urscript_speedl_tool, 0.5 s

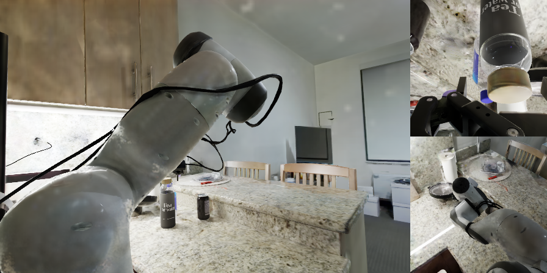R -188 181 964, -9 83 56, -98 3 -20, 88. Camera 567, 0 -3 100, 100 4 0

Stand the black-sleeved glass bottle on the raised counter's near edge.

speedl(in_tool([0.000, 0.000, 0.001, 0.00, 0.01, 0.01]), a=5)
rq_move(0)
